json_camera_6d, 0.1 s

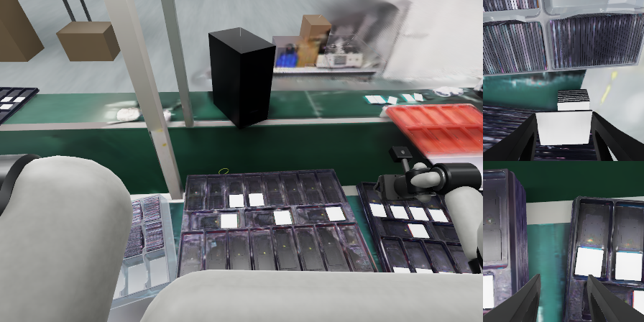R 422 86 709, -3 21 98, 100 2 2, 41. L -452 268 574, -11 70 71, 26 71 -66, 46. Base. Camera 656, 2 -69 -73
{"right": {"position": [0.422, 0.086, 0.709], "rotation": [0.014, -0.978, 0.209, 1.000, 0.019, 0.022], "gripper": 0.041}, "left": {"position": [-0.452, 0.268, 0.574], "rotation": [0.960, -0.106, 0.259, 0.256, 0.707, -0.659], "gripper": 0.046}, "base": [0.000, 0.000, 0.000]}

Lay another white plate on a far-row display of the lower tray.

{"right": {"position": [0.422, 0.087, 0.709], "rotation": [0.013, -0.978, 0.209, 1.000, 0.018, 0.021], "gripper": 0.042}, "left": {"position": [-0.442, 0.262, 0.578], "rotation": [0.960, -0.102, 0.261, 0.255, 0.707, -0.660], "gripper": 0.043}, "base": [0.000, 0.000, -0.001]}
